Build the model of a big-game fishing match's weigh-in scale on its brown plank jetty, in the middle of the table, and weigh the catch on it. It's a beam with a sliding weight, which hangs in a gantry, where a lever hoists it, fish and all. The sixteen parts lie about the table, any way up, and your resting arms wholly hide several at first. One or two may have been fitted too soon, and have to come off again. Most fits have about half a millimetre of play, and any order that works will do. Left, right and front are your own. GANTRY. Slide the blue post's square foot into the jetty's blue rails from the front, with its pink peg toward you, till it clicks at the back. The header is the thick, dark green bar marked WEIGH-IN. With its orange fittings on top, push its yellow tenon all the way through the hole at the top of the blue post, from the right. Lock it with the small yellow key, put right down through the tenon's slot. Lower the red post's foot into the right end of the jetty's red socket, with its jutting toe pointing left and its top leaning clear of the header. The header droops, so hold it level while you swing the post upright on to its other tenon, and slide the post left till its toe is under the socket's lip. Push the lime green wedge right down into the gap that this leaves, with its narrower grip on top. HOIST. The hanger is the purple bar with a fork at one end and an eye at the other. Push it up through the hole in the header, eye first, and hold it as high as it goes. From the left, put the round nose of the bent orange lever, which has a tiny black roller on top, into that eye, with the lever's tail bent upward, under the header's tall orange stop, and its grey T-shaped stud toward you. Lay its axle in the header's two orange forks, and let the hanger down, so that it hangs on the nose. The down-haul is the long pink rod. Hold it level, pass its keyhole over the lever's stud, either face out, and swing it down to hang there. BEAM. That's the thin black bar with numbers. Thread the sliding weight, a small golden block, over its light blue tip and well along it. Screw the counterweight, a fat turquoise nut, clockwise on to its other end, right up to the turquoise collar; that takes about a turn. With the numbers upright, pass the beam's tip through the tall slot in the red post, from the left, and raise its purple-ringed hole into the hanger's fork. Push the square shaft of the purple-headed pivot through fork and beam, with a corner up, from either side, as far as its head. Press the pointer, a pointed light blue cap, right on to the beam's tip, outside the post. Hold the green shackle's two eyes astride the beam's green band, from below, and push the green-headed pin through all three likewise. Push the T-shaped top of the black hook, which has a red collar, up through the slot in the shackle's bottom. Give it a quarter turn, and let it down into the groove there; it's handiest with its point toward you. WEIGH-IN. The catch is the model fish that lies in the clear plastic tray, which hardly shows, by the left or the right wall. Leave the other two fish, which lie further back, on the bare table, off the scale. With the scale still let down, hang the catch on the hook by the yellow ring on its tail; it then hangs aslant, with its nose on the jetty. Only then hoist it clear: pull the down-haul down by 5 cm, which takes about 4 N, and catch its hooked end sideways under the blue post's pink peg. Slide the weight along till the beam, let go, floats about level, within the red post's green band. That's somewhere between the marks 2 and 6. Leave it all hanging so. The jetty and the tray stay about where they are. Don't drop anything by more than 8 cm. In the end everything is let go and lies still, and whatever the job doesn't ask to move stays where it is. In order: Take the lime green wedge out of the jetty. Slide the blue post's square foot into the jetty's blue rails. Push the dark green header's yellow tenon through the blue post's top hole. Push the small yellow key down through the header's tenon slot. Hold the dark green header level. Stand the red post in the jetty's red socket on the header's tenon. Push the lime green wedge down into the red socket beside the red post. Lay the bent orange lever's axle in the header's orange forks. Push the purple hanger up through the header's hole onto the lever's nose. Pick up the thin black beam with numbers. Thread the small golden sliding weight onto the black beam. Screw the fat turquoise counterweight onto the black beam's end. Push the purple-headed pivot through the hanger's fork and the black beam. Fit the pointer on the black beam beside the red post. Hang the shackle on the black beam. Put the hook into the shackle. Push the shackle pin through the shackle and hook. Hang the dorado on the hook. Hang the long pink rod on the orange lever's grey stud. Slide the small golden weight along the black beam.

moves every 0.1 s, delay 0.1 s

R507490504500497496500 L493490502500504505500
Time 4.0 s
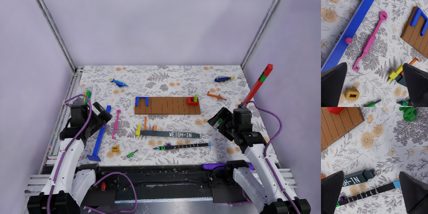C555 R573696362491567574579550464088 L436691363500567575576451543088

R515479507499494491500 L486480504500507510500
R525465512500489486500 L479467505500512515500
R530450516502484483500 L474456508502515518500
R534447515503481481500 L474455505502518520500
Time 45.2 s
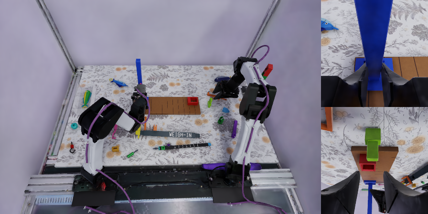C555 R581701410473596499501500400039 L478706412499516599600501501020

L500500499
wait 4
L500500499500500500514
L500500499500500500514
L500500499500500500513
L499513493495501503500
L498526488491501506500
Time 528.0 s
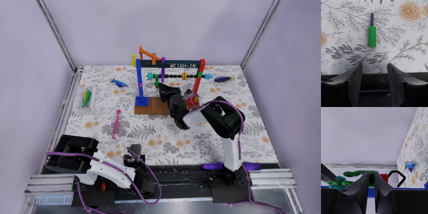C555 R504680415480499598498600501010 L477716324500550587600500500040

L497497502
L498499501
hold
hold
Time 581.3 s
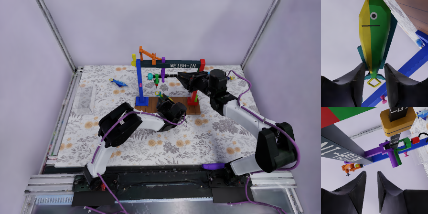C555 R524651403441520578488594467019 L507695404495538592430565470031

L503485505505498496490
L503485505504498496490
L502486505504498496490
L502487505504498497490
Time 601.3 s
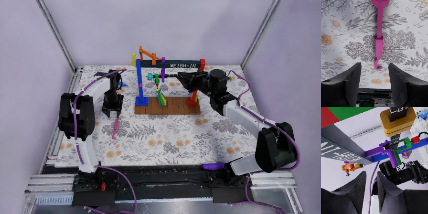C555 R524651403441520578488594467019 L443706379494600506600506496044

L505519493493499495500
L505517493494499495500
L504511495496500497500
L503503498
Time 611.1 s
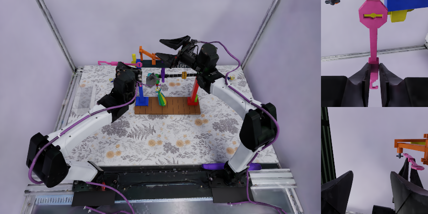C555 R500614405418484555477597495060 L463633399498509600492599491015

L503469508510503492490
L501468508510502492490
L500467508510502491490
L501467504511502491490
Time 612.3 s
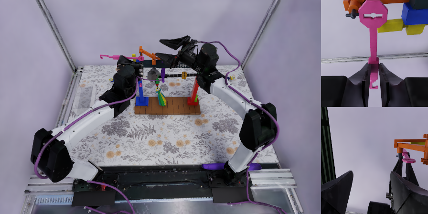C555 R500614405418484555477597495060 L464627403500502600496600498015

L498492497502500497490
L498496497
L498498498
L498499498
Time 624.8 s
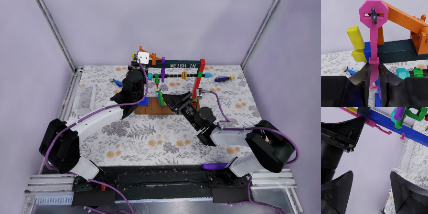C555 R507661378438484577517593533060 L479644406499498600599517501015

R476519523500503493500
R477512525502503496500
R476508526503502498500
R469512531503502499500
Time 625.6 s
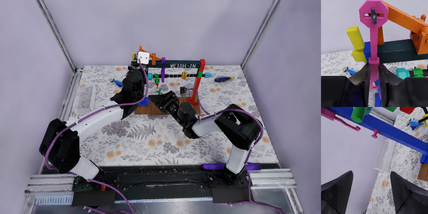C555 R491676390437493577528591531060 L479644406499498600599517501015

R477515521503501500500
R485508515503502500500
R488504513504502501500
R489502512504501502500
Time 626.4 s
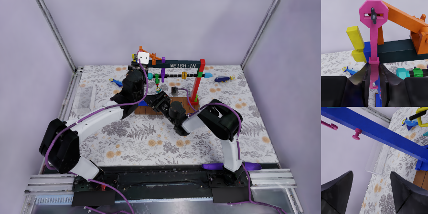C555 R484685396436494577530590531060 L479644406499498600599517501015

R491502509503501501500
R491503509503501501500
R492503508503501501500
R493502507
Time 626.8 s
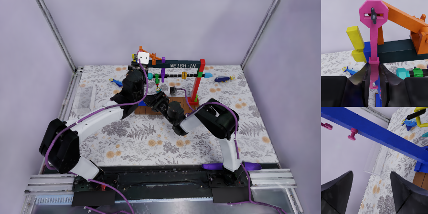C555 R482687397436494577530590532060 L479644406499498600599517501015

R495499506
R495496506502501501500
R496496506502501502500
R496497505502501501500
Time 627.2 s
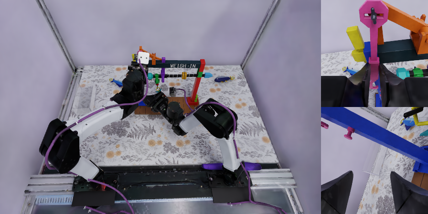C555 R482687397436493577530590533060 L479644406499498600599517501015

R497499504
R499501503
hold
hold
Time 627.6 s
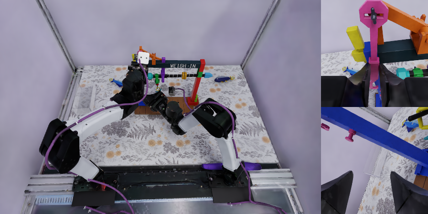C555 R481687398437492577530589533060 L479644406499498600599517501015

L499503500
L499506500
L499508500500500499490
L499511500
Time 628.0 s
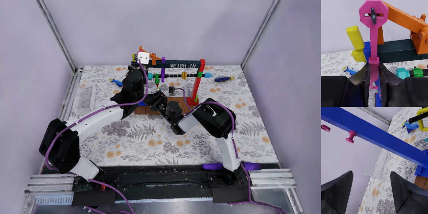C555 R481686399437492577530589534060 L479644406499497600599517501014

L499513500500500498490
L499513500
L499514500
L499515500499501498490
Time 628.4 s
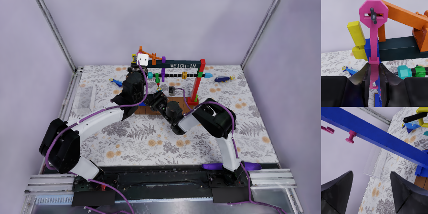C555 R481686399437492577530589534060 L478646406498497600599515502014

L499515500
L499517500
L499517501
L499516501499501499490
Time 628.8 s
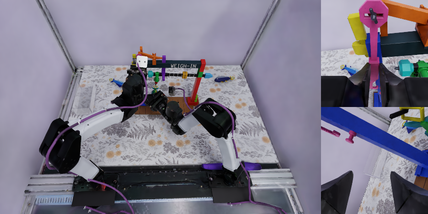C555 R481686399437492577530589534060 L478648406498497600599514503014

L500515501
L500515501499501498490
L500515502
L500516502
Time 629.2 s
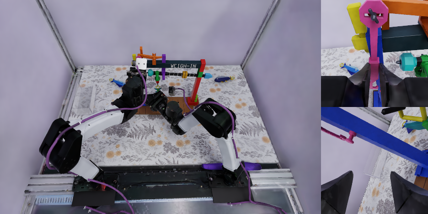C555 R481686399437492577530589534060 L477651405498497600599512503014

L500516502499501498490
L500515502
L500511502
L500506502
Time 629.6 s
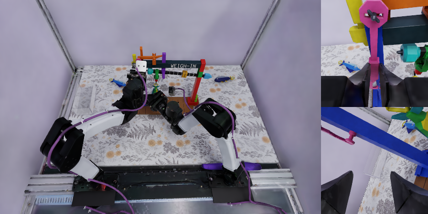C555 R481686399437492577530589534060 L477655405497498600599512503014

L500503502
L500502502
L501502502
L501502501
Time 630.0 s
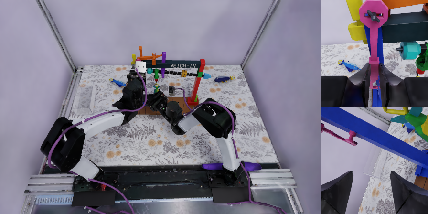C555 R481686399437492577530589534060 L477655406498498600599511503014

hold
hold
hold
hold
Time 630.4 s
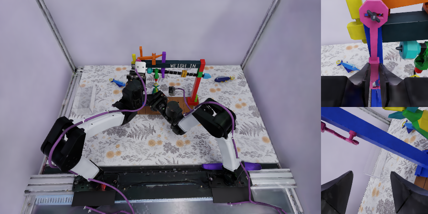C555 R481686399437492577530589534060 L477655406498498600599510502014

hold
hold
hold
hold
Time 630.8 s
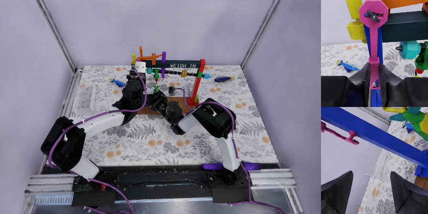C555 R481686399437492577530589534060 L477655406498498600599510502014

hold
hold
hold
hold
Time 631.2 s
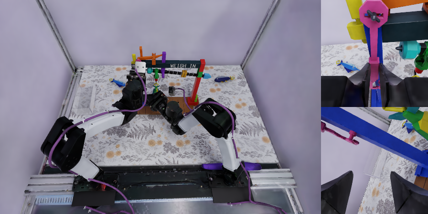C555 R481686399437492577530589534060 L477655406498498600599510502014

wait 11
L500501501
L501501501
hold
hold
hold
hold
L502501501501500497490
L504501501501500494490
L506501501501500492490
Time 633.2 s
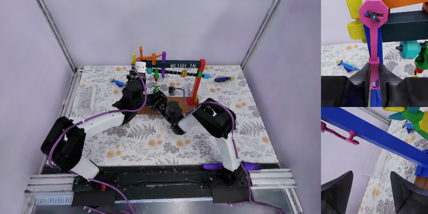C555 R481686399437492577530589534060 L477656406498498600600510502014

L507501501501500490490
L506500501501500492490
L504498501502500494490
L503498500502500496490
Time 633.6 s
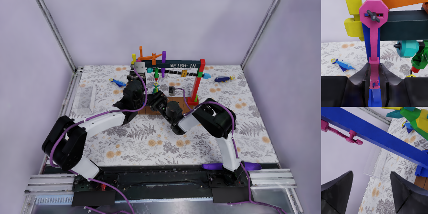C555 R481686399437492577530589534060 L478657406499498600600504502015

L503497500502500496490
L502497500502500497490
L502497500502500497490
L501497500
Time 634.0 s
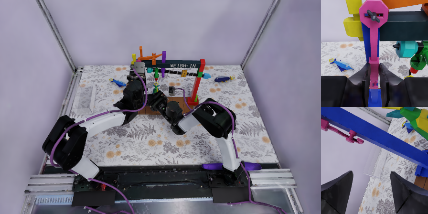C555 R481686399437492577530589534060 L479657406499497600600502501015

L500497500
L500497500
L499497500
L500498500
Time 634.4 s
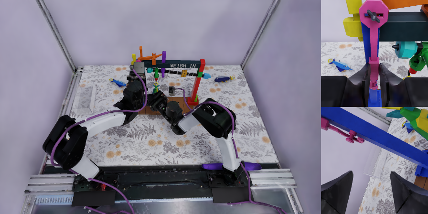C555 R481686399437492577530589534060 L479656407499497600600501501015

L499498500
L499498500
L499498500
L499498500
L499498500
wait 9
L500497499
L500496499
L500495499
L499494500
L499492500
L500491499
L500490499499500500490
L500489499
L499489499
L499489499
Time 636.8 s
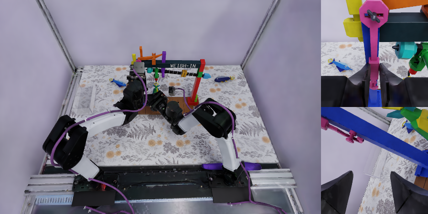C555 R481686399437492577530589534060 L479656407499497600600502501015

L499489499
L500489500
L500489500
L500489500
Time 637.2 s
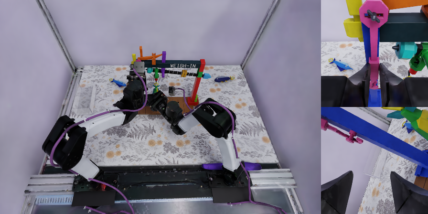C555 R481686399437492577530589534060 L479655407498498600600502502015

L499493499
L500499499
hold
hold
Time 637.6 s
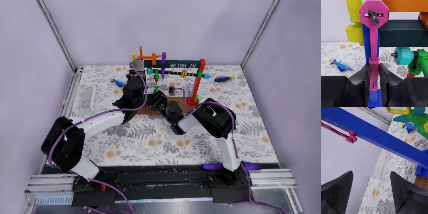C555 R481686399437492577530589534060 L479654406498498600600501502015

hold
hold
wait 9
L500499500501500500514
L500499501501500500514
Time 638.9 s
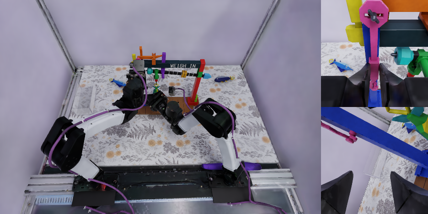C555 R481686399437492577530589534060 L479654406498498600600501502015

L500499500501500500513
L500499501
hold
hold
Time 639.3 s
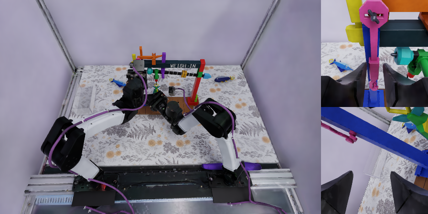C555 R481686399437492577530589534060 L479654406498498600600502502027

hold
hold
hold
hold
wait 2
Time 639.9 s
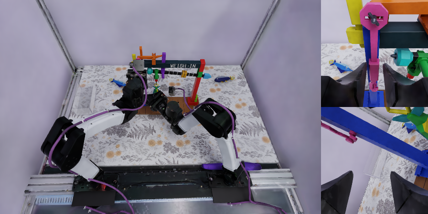C555 R481686399437492577530589534060 L479653406498497600600501502027

hold
L500502500
L500502500
L500502500
L500502500
L500502500
L500502500
L500502500
hold
L500502500
L500502500
hold
hold
L500502500
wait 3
L500502491
L499502484
L499502480
L497495483
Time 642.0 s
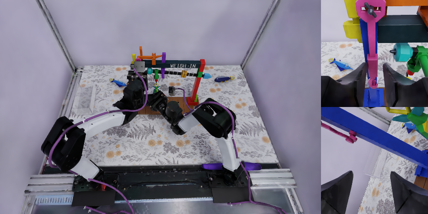C555 R481686399437492577530589534060 L480657404500499600600503500027

L494487485502498498500
L492487486502498498500
L492491486
L492494486
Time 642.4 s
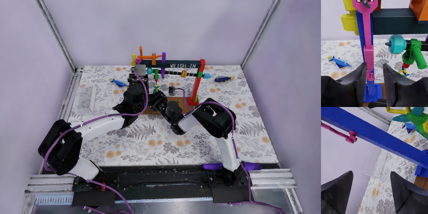C555 R481686399437492577530589534060 L480655401500498600600502500027

L494495486
L494495486
L494495488
L494494491
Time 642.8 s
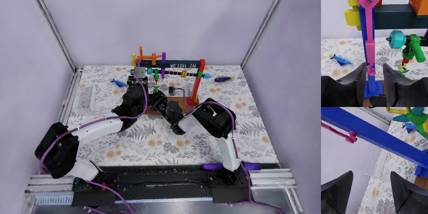C555 R481686399437492577530589534060 L480655397500498600600502500027

L494494494
L494495496
L494495496
L495495496
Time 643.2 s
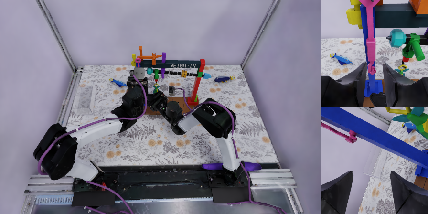C555 R481686399437492577530589534060 L480655397499498600600502501027

L497496497
hold
hold
L501503501
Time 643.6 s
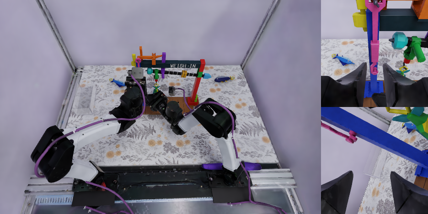C555 R481686399437492577530589534060 L479653396498497600600501502027

L501502501
L501502501
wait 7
R512494499503502494476
R524488499505504487476
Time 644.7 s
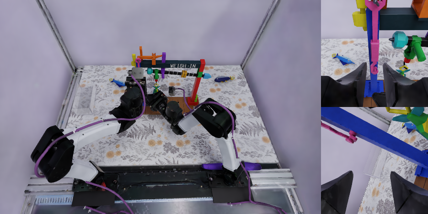C555 R481687399437492577530589533054 L479653396498497600600501502027

R536482498508505480483
R544474499511506476500
R533482500509504481500
R532493498507504478500
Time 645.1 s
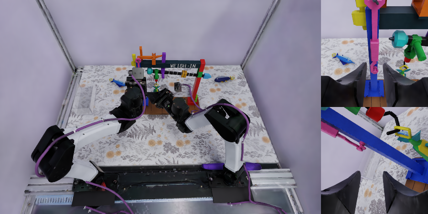C555 R492676399441493581544581539037 L479654396498498600600502502027

R533503496505504474500
R528510495503503477500
R533497497505504477500
R535494497507504476500
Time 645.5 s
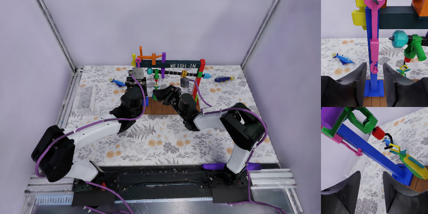C555 R500672399444498583559569542037 L479654396498498600600502502027

R528502496504503479500
R533499496505503477500
R534500497505503475500
R529505497503503478500
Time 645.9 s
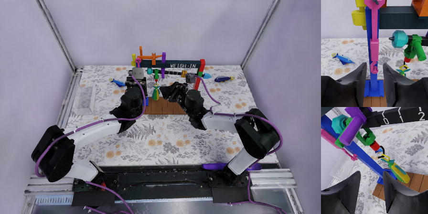C555 R509668399447502585572555543037 L479654396498498600600502502027

R533500496504504477500
R534500495505504475500
R529505497503503478500
R534500498504504477500
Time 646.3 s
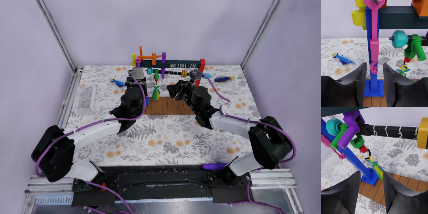C555 R518663399452504588582538543037 L479654396498498600600502502027

R534500498504504476500
R528503498503503479500
R527497498504503480500
R524496499504503482500
